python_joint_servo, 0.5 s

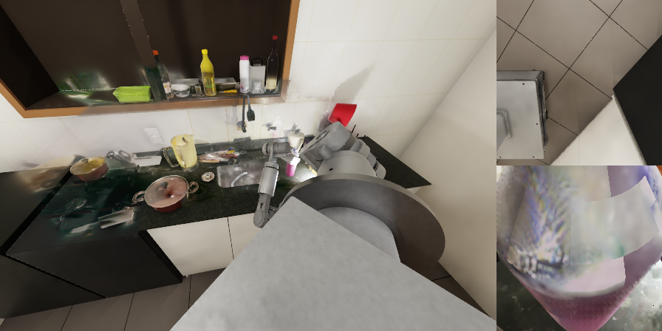R joints 122 -91 -30 -116 -68 72 30, 390 -838 153, -10 -81 -57, -99 12 0, 84. L joints 25 98 -115 -100 69 143 -40, 479 534 231, 0 2 -100, 100 -2 0, 96. Torso joints 187. Base. Head -48 41. Camera 40 -45 802, 51 -56 -66, -74 -67 0
right.servo_j([2.134, -1.594, -0.529, -2.018, -1.192, 1.259, 0.532])
right.gripper.move(0.084)
left.servo_j([0.438, 1.718, -2.004, -1.747, 1.199, 2.491, -0.689])
left.gripper.move(0.096)
torso.move(0.187)
base.move(0.000, 0.000, 0.000)
head.move(-0.831, 0.722)

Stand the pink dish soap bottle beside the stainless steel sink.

right.servo_j([2.152, -1.651, -0.582, -2.041, -1.267, 1.281, 0.558])
right.gripper.move(0.085)
